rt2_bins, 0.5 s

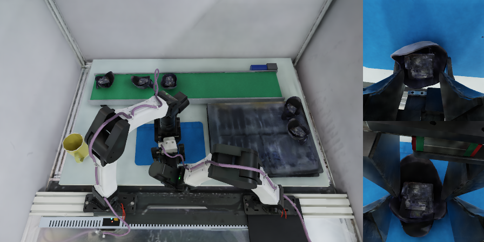R 229 90 33, 96 15 -24, 15 -99 1, 75. L 237 90 58, 0 7 -100, 8 -99 -7, 52. Camera -173 9 950, 50 2 -86, 1 -100 -2

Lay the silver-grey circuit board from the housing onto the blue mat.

0 128 128 128 128 128 128 69 127 129 117 131 133 127 101
